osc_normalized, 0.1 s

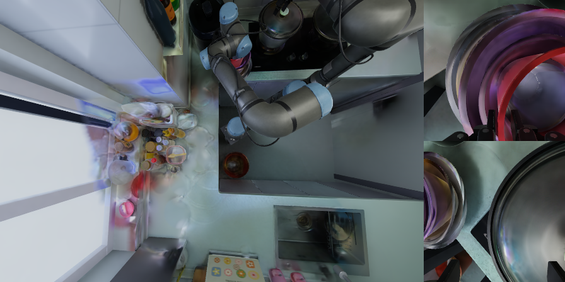R 444 -353 277, -2 36 -93, 18 -92 -35, 88. L 393 17 223, 7 -12 -99, 44 -89 14, 19. Camera -84 366 1000, 11 4 -99, -52 -85 -9

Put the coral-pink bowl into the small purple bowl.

[0.000, 0.000, 0.000, 0.000, 0.000, 0.000, -1.00, -0.006, 0.009, 0.085, 0.000, 0.000, 0.000, 0.58]
